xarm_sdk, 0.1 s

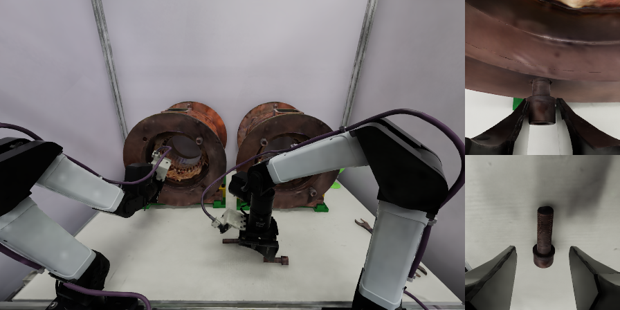R 170 -108 49, -1 5 -100, 100 1 -1, 45. L 349 320 111, 93 24 -26, 11 -89 -44, 22. Camera -238 -42 500, 93 8 -37, 9 -100 0
right.set_servo_cartesian([169.8, -108.1, 48.7, -179.7, -3.0, 90.3])
right.set_gripper_position(428)
left.set_servo_cartesian([349.0, 319.9, 111.5, -120.8, -59.5, -48.3])
left.set_gripper_position(206)

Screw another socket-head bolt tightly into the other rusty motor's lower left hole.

right.set_servo_cartesian([169.9, -108.2, 48.7, -179.7, -3.0, 90.3])
right.set_gripper_position(421)
left.set_servo_cartesian([348.5, 318.4, 120.9, -101.0, -39.1, -63.2])
left.set_gripper_position(0)
